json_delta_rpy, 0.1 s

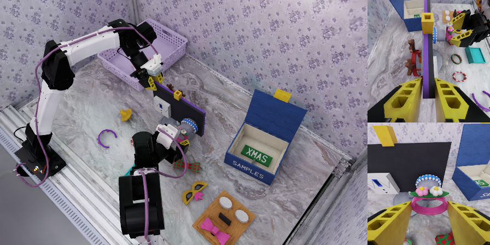R 347 -71 114, 95 6 -31, 6 -100 -1, 60. L 430 112 175, 0 -70 -71, -100 -3 3, 18. Camera -68 -481 1057, 42 38 -82, 67 -74 -1

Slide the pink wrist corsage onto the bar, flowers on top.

{"right": {"position": {"x": 1.8, "y": 0.2, "z": 0.2}, "rotation": {"roll": 0.3, "pitch": -0.4, "yaw": -0.1}, "grip": 0.21}}
